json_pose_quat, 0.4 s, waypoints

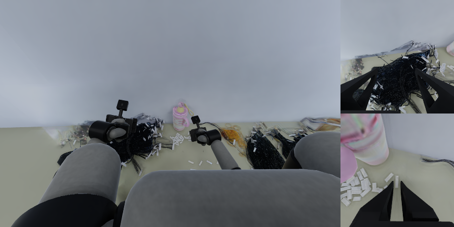R 510 -97 23, 61 17 -77, 28 -96 0, 16. L 462 290 200, 74 12 -66, -3 -98 -21, 89. Base. Camera 63 62 678, 69 -1 -72, -1 -100 0
{"right": {"position": [0.510, -0.097, 0.023], "rotation": [0.046, -0.932, -0.132, -0.333], "gripper": 0.016}, "left": {"position": [0.462, 0.290, 0.200], "rotation": [0.089, -0.910, 0.055, -0.400], "gripper": 0.089}, "base": [0.000, 0.000, 0.000]}

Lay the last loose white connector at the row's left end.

{"right": {"position": [0.512, -0.095, 0.022], "rotation": [0.047, -0.931, -0.131, -0.336], "gripper": 0.017}, "left": {"position": [0.462, 0.290, 0.201]}}
